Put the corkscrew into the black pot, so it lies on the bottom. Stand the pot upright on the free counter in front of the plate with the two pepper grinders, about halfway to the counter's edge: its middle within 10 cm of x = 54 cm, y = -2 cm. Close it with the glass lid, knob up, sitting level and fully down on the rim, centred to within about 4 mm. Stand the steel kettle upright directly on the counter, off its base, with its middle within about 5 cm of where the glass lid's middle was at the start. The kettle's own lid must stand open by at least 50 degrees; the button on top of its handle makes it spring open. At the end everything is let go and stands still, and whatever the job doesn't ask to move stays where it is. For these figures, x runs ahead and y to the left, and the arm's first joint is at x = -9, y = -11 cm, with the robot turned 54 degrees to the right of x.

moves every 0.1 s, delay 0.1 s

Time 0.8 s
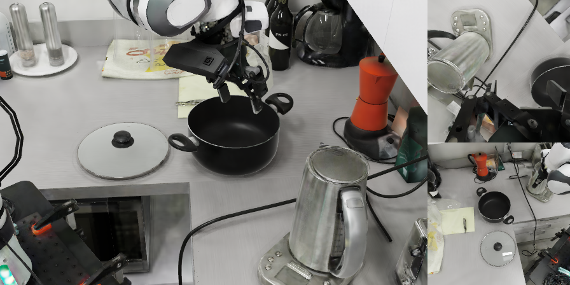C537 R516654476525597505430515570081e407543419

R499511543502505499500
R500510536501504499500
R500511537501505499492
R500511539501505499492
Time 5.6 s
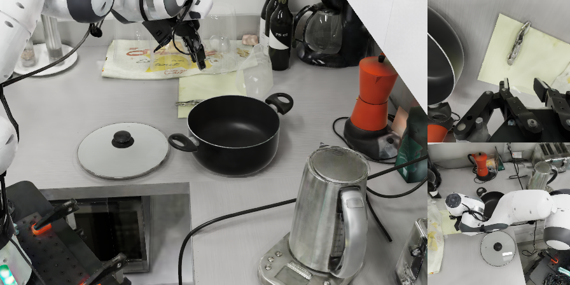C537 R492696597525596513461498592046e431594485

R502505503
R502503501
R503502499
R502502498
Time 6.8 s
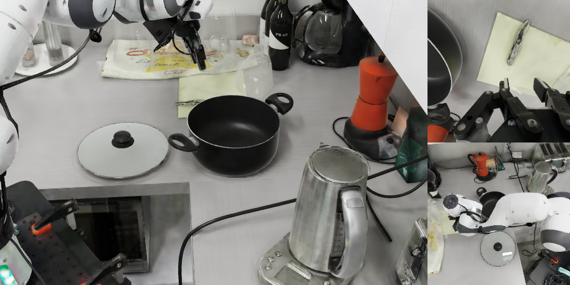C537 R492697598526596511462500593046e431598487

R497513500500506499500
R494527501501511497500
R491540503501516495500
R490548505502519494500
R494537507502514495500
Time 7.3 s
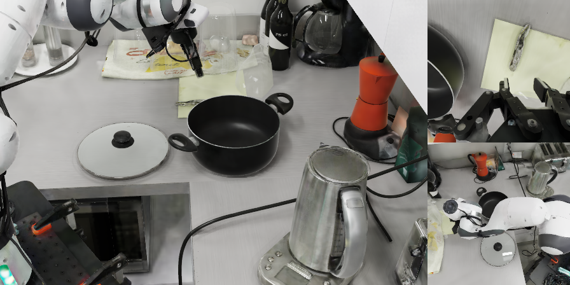C537 R490704597528596507474501597046e429601488

R498535508502510496500
R502532507502507497500
R504530506502505497500
R504522505502503498500
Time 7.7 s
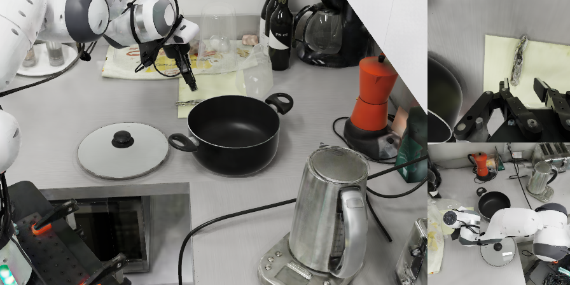C537 R487716598532595503485502599046e426610492

R504519505
R504516505
R504516504
R504515504
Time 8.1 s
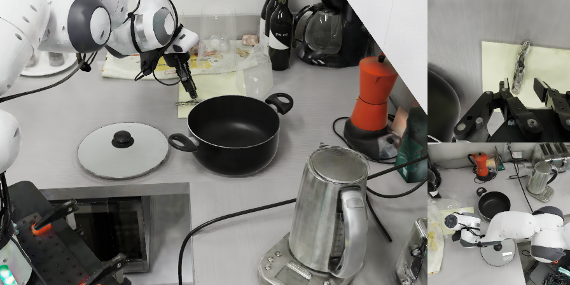C537 R488722598533594503487502599046e426616493

R503513504
R503511504
R503510504
R503511504
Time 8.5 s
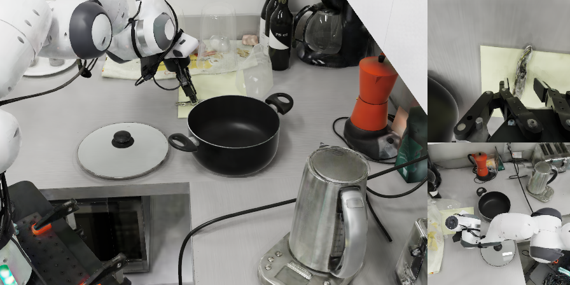C537 R488726598533594502487502599046e426619493

R503511504
R503509504
R504506504
R504503504
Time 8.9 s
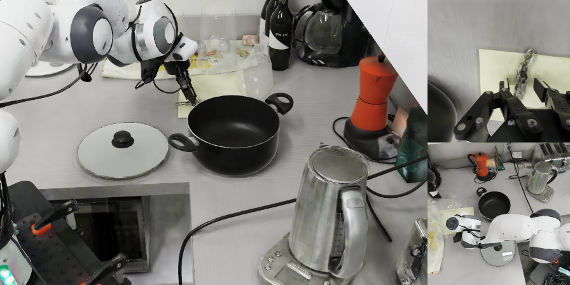C537 R488728598533594502487502599046e426622493

R504502504
R503502503
R503502503
R503502502
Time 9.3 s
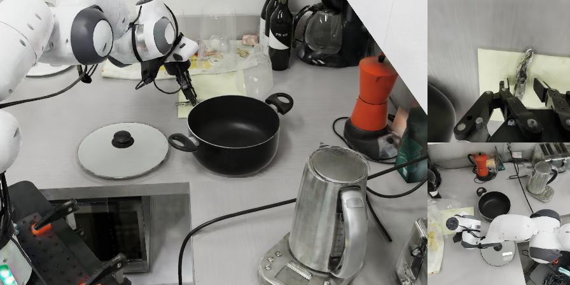C537 R488728599534594503487502599046e426622493

R502502502
R502501501
hold
hold
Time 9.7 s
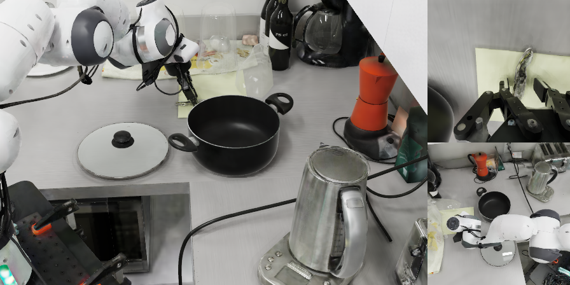C537 R489729599534594504487500599046e426623493

hold
hold
hold
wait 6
R500500499500500500460
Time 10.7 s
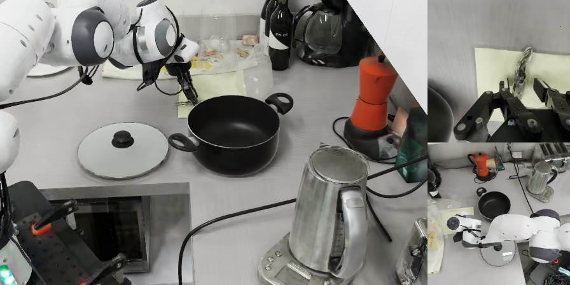C537 R489729599534594505487500599046e426623493

R500500499500500500460
R500500499500500500460
R500500499500500500467
R500500499500500500476
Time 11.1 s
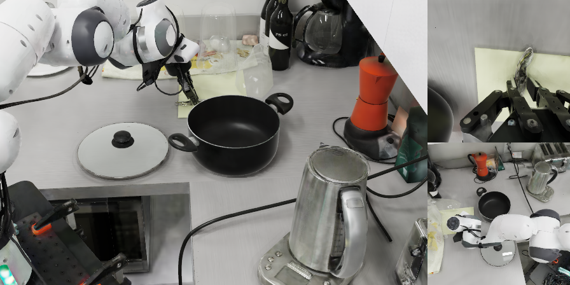C537 R489729599534594505487500599023e426623493

R500500499500500500480
R500500499500500500480
R500500499499500500480
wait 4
R500486499
R500472499
R499453499499502501490
R499439497499504502490
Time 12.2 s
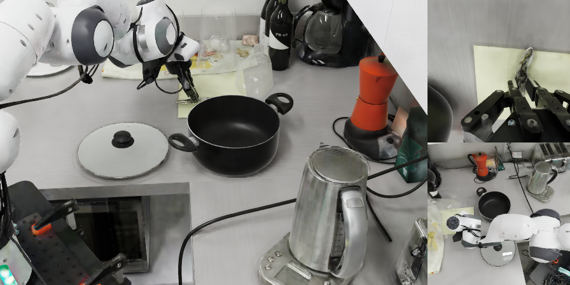C537 R489726600534594506487499599021e426621493

R497426493498507504490
R496418490498509505490
R500421477498511506490
R505426464498513507490
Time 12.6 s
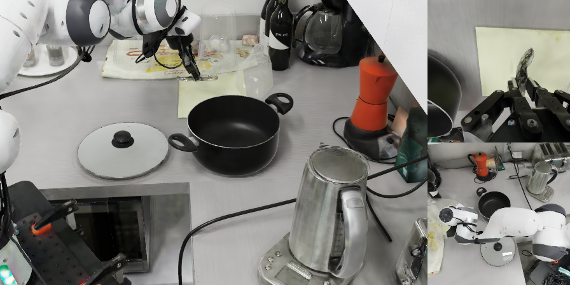C537 R490706601533594504493498600021e426610491

R510450452498512507490
R513471445498511506490
R514487442498509505490
R508495454499507504490
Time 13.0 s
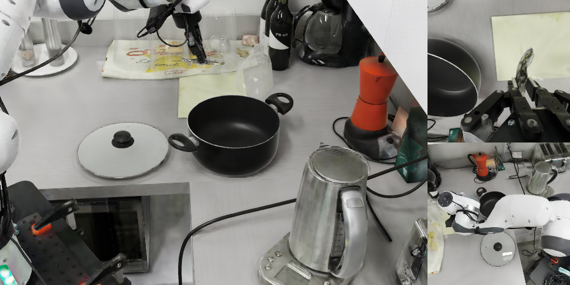C537 R495691591528596500503499600021e427595487

R508497457500506503490
R509497458501506503490
R513496454502507503490
R512494462502506502490
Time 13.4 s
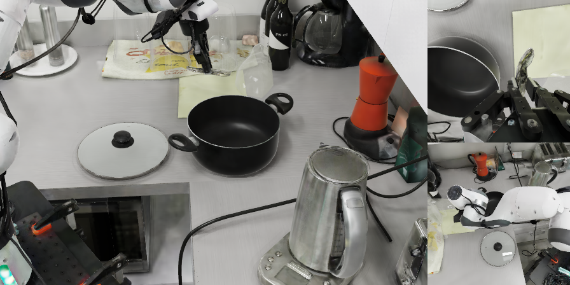C537 R499692579524597497509501600021e429587482

R514493460502506502490
R514493459502506502490
R516493455502506502490
R514493462502505501490
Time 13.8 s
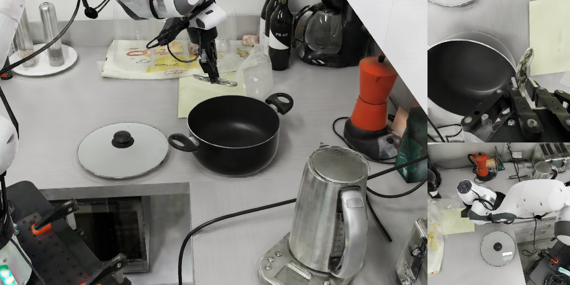C537 R503692568522598496515501599021e431581477

R515493461502505501490
R515493461502504502490
R516493461502504502490
R515493464502504502490
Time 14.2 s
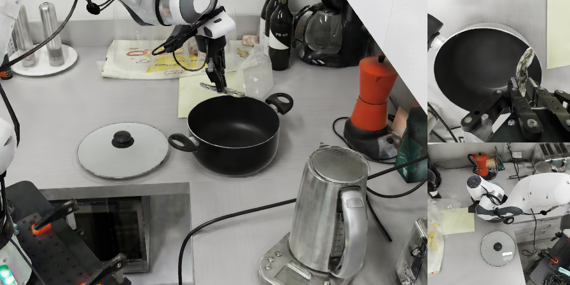C537 R508693556520598494521501598021e432576473

R513492469502503501490
R511492475502503501490
R508492480
R508492484
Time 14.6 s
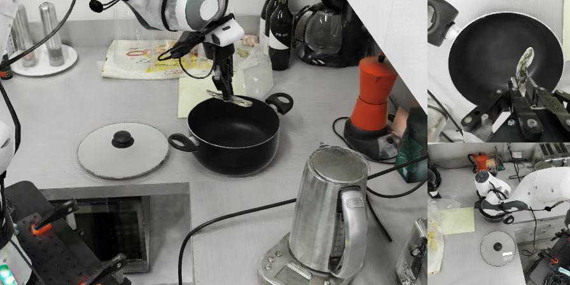C537 R512693547517598494525502597021e433573470

R507493487
R507493489502501500490
R507493489
R508492490
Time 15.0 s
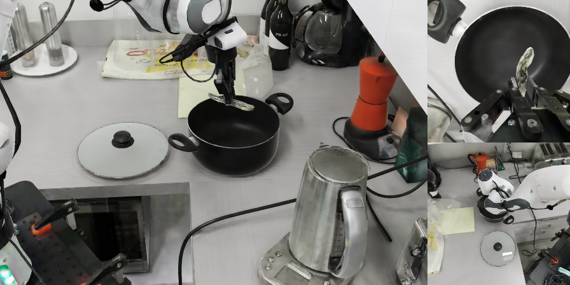C537 R513693543517598493526502597021e434572468

R508492490502501500490
R507492492
R506492495
R505492497
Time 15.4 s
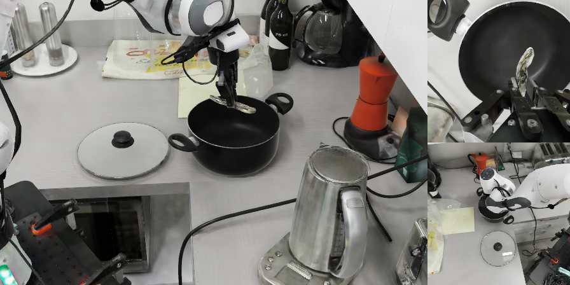C537 R514693541516598493527502596021e434571467

R504492498
R504492499
R505492499
R504492499
